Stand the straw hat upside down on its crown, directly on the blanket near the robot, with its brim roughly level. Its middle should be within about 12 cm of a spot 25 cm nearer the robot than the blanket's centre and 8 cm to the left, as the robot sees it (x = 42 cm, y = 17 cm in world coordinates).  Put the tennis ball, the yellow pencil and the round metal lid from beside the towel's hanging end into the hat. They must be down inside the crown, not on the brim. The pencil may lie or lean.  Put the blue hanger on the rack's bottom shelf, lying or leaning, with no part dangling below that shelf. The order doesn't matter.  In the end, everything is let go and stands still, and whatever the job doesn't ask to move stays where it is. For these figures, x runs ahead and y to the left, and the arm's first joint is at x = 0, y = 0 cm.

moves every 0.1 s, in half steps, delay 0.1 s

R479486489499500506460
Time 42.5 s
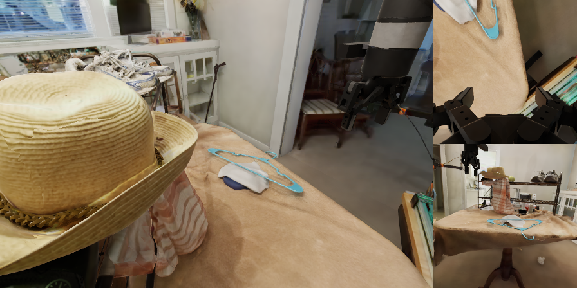C531 R581555356501600500596499529085

R459470479497500512460
R419446459494498525460
R388426442491498534490
R355412426490498543472
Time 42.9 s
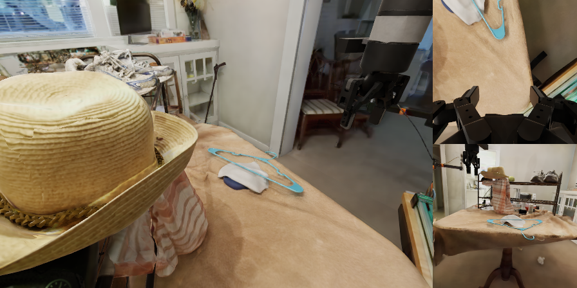C531 R574551353494600498595506529056

R332402414488498549487
R315402407486498553500
R307402401485498554500
R300410397485496554500
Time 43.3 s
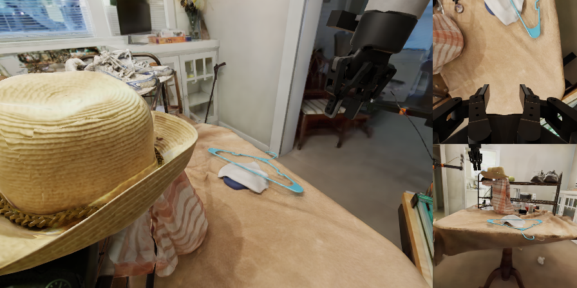C531 R554539343474596494592527529043

R297416395485496554500
R292426395486496553500
R291434394487496551500
R302446398488498546500
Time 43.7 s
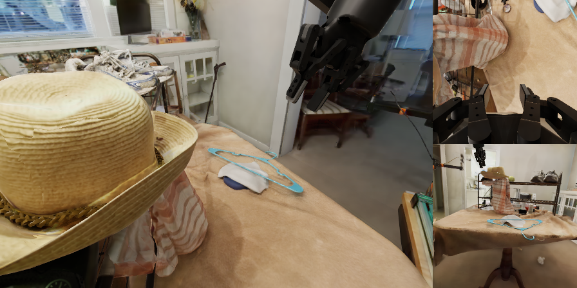C531 R532530333455589489584546528043

R312454405487498544500
R345468420490498536500
R374476434492498528500
R415486454493498519500
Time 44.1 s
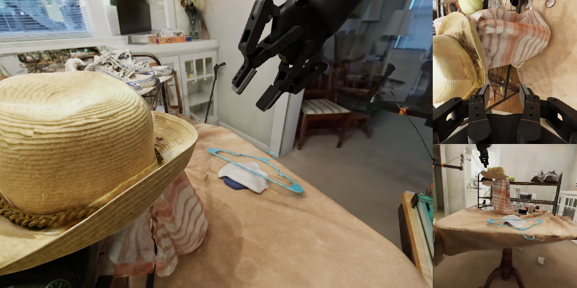C531 R508524321439577484573563526043

R450492471495498511500
R473498483499500506500
R486500492
R493502496
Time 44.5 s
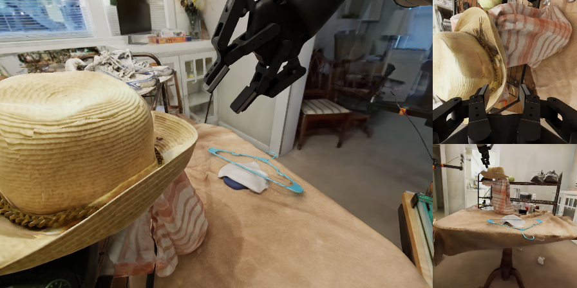C531 R502523318435574483570567526043

R497502498
hold
hold
hold
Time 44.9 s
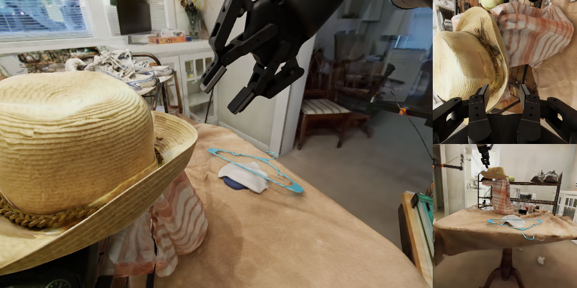C531 R501523317435574483570567526043

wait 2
R488518497
R474536493
R457558490
R445574487497500501500
R441578485
R441576485
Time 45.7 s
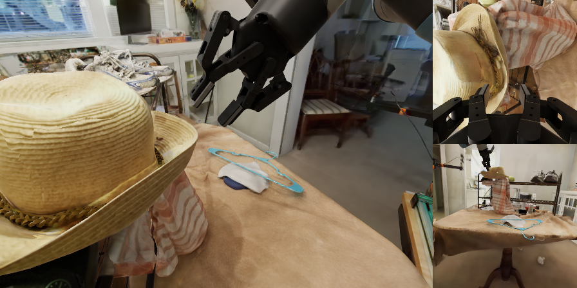C531 R496530316435574483569567525043

R447568486
R454560488
R469542490
R480528495
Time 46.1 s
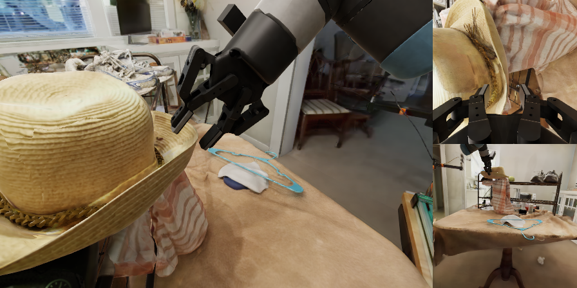C531 R490536315435574483569568525043

R489518495
R495510497
R498508499
R500506500
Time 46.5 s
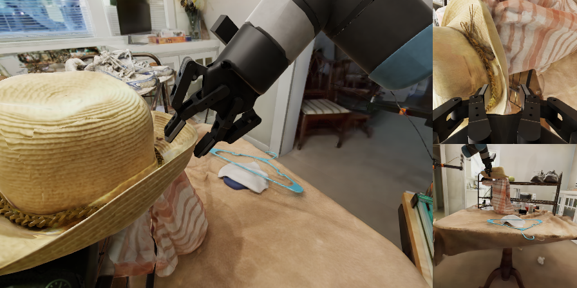C531 R488539314435574483569568525043

R500504500
hold
R500502500500500500460
R500500500500500500460
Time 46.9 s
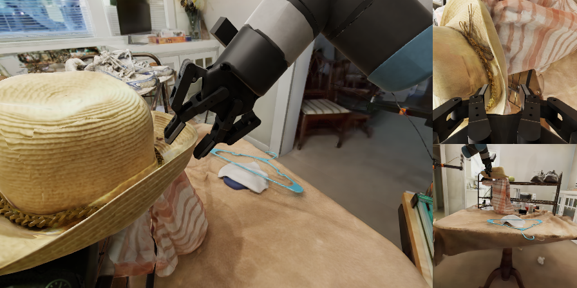C531 R488539314435574482569568525043

R500500500500500500460
hold
R500498500500500500472
R500498500500500500487
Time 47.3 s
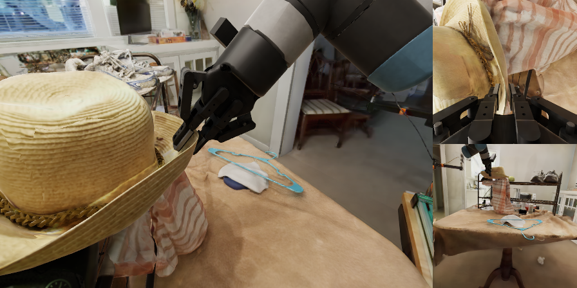C531 R488539314435574482569568525012

R502476497500500500490
R503452492500500500490
R523426500500500500490
R543404510
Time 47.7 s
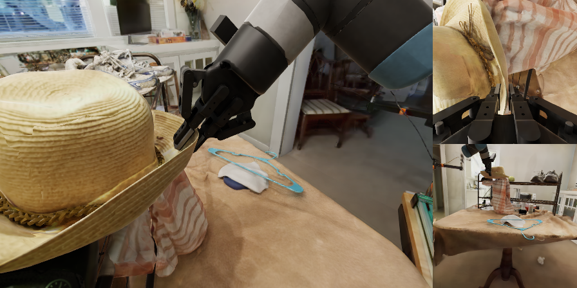C531 R488538314435574482570567525010

R589406539
R630414564500500500490
R669434572495502497490
R695454572490504494490
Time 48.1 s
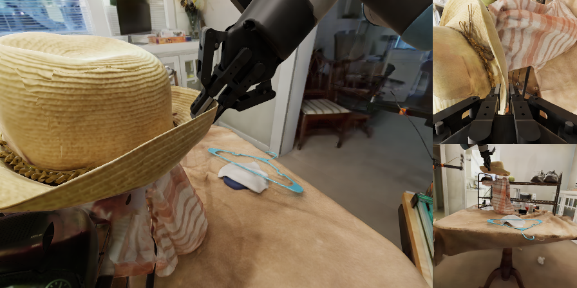C531 R497528318435574482570567525010

R711470551476508482490
R717482533463512472490
R701488510448518463490
R684492492437520454490
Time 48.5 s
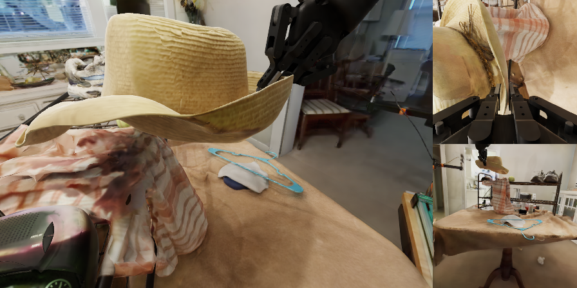C531 R521524325440577478575564517010

R662494478428524448490
R643494471425524446490
R625496469423526445490
R613498469423526445490
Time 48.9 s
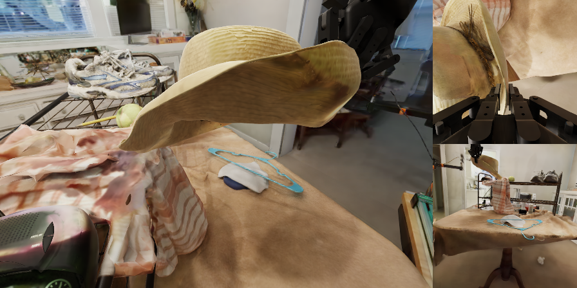C531 R544524323456579458589544490010

R601504471423526443490
R590508473423526443490
R574516475423526443490
R565520479423524443490
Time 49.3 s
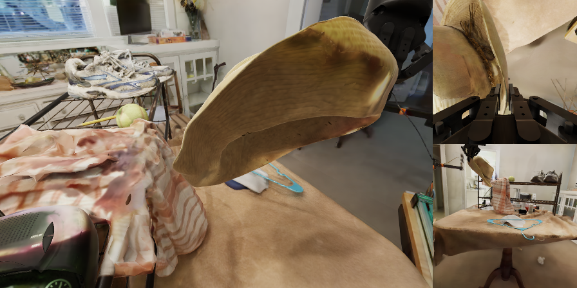C531 R555525320467573439594519472010

R551528482423524443490
R542534486423524443490
R531542491423526443490
R522548495423526443490
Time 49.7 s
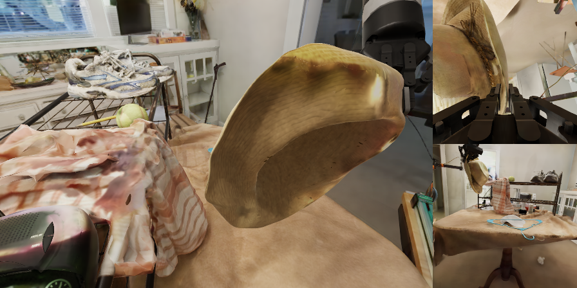C531 R561529318476557421591486462010

R512556500421526442490
R504562505421526442491
R495570508421526442491
R487576513421526442491
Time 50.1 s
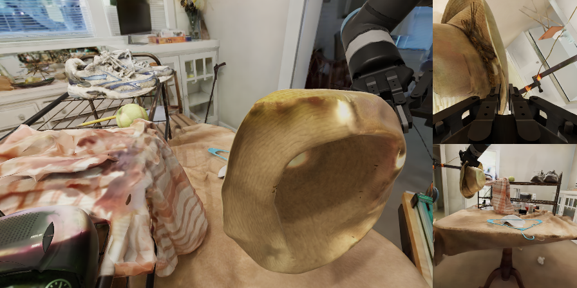C531 R563537318478531408578448464010

R482582517421526442491
R477586521421524442491
R473592525422524440491
R469596528422524440491
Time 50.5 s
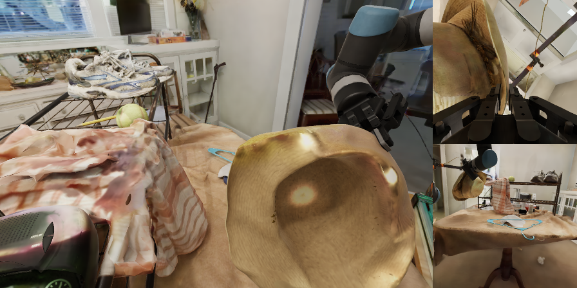C531 R561547320472506404558422479010

R467604531422526440491
R464610534422526440491
R463628536424524444491
R465642537426524445491
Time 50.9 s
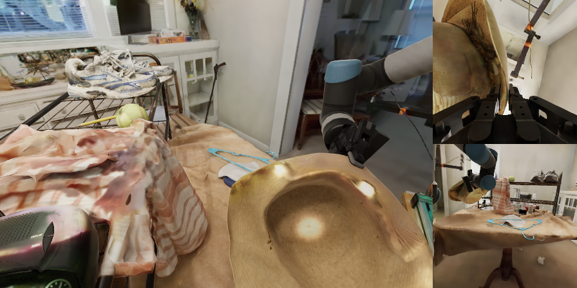C531 R557559324461483409535407502010

R472644530440520456491
R479644522455514467491
R486624515472510478491
R492606509484506488491
